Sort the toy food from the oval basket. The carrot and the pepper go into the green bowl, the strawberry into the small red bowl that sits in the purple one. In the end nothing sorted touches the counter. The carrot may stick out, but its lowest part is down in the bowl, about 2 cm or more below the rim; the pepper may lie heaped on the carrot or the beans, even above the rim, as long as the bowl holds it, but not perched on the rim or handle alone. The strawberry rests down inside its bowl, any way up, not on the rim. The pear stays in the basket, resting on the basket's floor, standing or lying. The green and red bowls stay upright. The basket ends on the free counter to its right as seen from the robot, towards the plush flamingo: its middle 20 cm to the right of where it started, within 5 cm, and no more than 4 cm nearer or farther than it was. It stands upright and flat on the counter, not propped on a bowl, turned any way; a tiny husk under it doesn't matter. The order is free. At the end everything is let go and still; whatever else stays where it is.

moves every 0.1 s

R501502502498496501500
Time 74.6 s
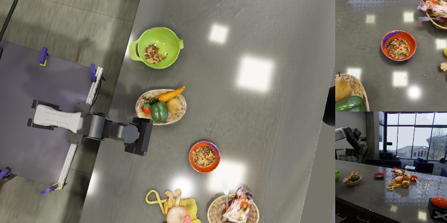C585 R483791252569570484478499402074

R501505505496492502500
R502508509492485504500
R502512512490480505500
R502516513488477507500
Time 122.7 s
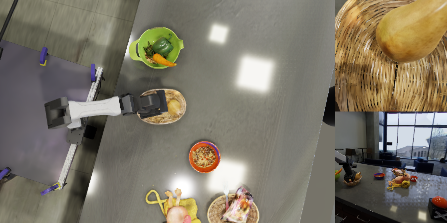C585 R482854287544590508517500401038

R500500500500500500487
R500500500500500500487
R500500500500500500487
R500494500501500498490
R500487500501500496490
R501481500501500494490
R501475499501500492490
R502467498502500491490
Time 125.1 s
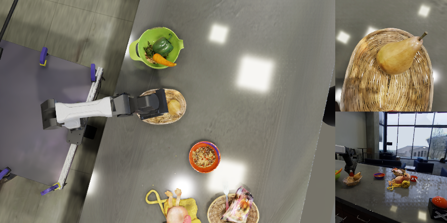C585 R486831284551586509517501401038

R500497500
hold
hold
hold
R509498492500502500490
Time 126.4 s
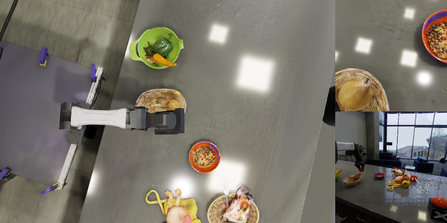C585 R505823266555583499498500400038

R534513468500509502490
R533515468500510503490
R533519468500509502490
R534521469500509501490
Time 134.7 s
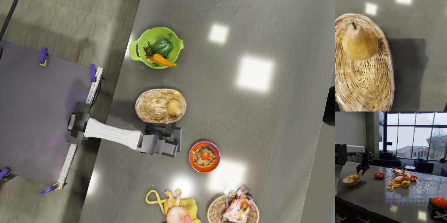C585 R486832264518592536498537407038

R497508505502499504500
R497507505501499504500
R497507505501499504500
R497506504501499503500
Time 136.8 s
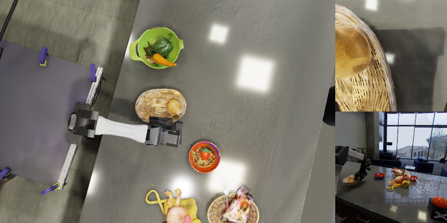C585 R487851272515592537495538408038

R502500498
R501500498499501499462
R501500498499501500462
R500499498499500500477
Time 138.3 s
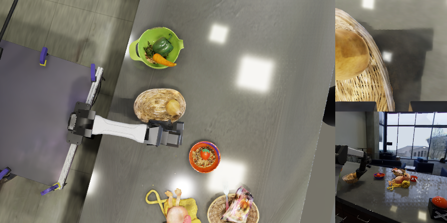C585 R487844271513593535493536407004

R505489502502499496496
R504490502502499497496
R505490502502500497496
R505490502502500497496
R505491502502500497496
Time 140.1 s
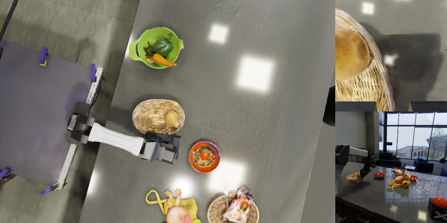C585 R484842258517592536489538408004

R487499459499503499496
R489499459499503498496
R489501457499503498496
R489503457500503499496
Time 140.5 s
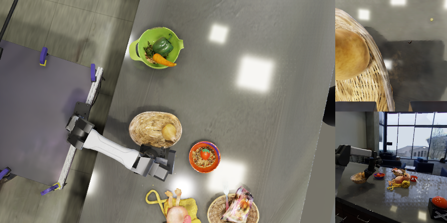C585 R480840245521592534485537408004

R489505458500503500496
R489509459501503501496
R489511462501502502496
R491511469501502502496
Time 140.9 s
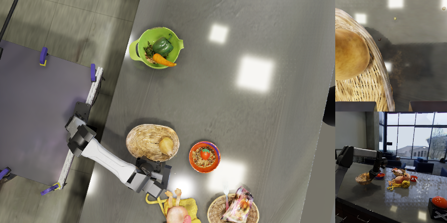C585 R477840232523591533481538409004

R493515476
R494517482
R496516488
R496518492
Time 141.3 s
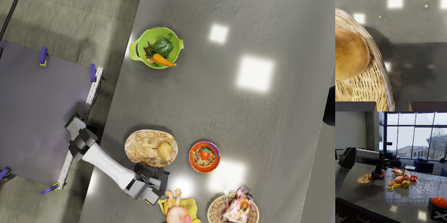C585 R475842227523591533481538409004

R497519494
R497521494501502502496
R494520496502502503496
R492522499503502504496
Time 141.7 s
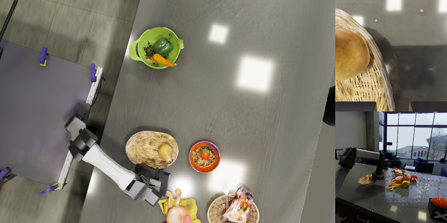C585 R476844226525592532482537409004

R493522499503502504496
R493523500503501504496
R493523500503501504496
R493521500503501504496
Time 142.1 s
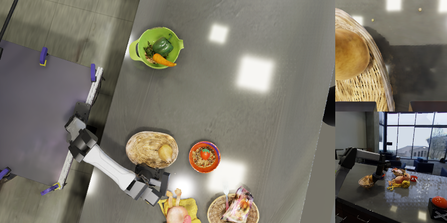C585 R476846225525592532482537409004

R493519500503502504496
R493517500503502504496
R493516500503502504496
R493515500503502504496
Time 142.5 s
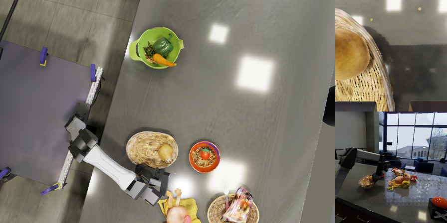C585 R476847225525591532482537409004

R493515500503502504496
R494513500502501503496
R497508500
R499503500
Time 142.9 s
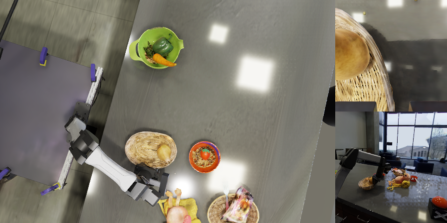C585 R474850226522591534480538410004

hold
hold
R500500500500500500524
R499500500500500501524
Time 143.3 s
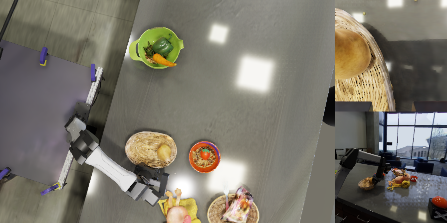C585 R475850226523591534480538410019

R499500500500500501520
hold
hold
hold
R498494498
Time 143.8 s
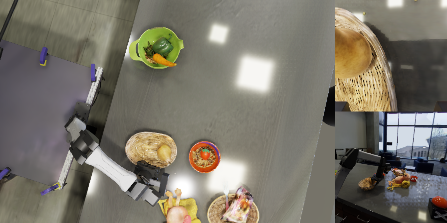C585 R475851226523591534480538410029

R496487495
R496481492
R499476487497500497500
R499474488496499496500
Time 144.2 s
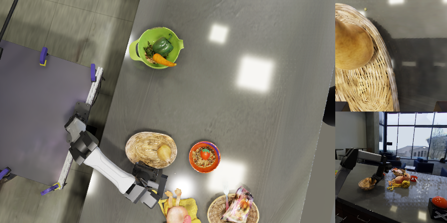C585 R472847225521591535478540411029

R497474491496499495500
R493465497494499492516
R488454502491499489516
R483437508488499484525
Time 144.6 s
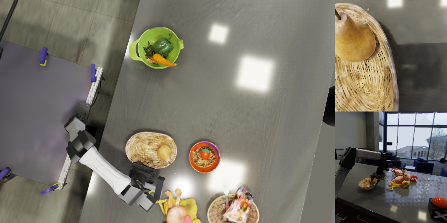C585 R470839224525591532479538410051

R478428515486498482517
R478436516488498483519
R481449515491498486509
R487471511496498492505
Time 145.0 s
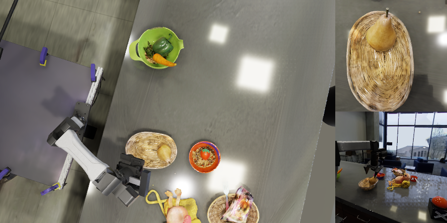C585 R464820227539590521484529406075

R493486507498499496500
R497493505499499497500
R497494504
R497493504499499498500
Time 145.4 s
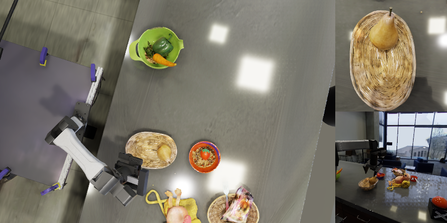C585 R463820228539589522485530406074

R497492503498499497500
R497492503498499497500
R497493503
R499496501
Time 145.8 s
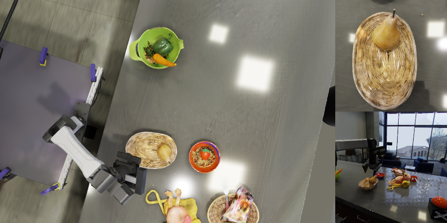C585 R463818229541589521486529405074

hold
hold
hold
hold
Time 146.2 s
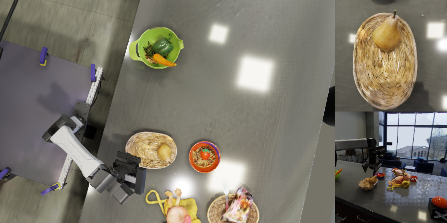C585 R463817229542588521487528405074

hold
hold
hold
hold
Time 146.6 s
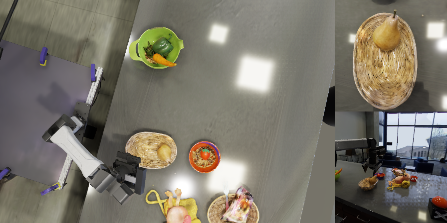C585 R462817229542588521487528405074

hold
hold
hold
hold
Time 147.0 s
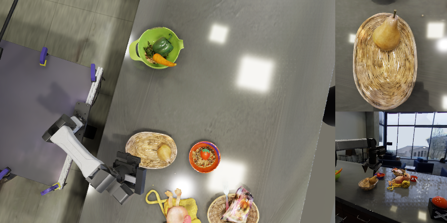C585 R462817229542588521487528405074

done
